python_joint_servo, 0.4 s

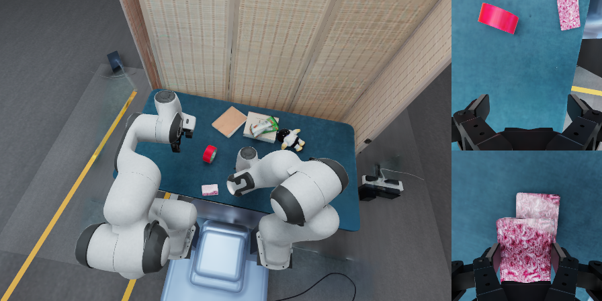R joints 12 -5 24 -168 8 164 62, 274 -62 62, 1 0 -100, -98 -21 -1, 53. L joints -1 -41 1 -153 1 112 45, 334 253 314, 1 1 -100, -100 0 -1, 85. Camera -169 12 1244, 46 2 -89, 9 -100 2
right.servo_j([0.205, -0.088, 0.427, -2.939, 0.134, 2.861, 1.080])
right.gripper.move(0.053)
left.servo_j([-0.015, -0.717, 0.014, -2.665, 0.016, 1.963, 0.781])
left.gripper.move(0.085)

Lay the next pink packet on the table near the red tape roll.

right.servo_j([0.211, -0.023, 0.478, -2.820, 0.052, 2.796, 1.228])
right.gripper.move(0.036)
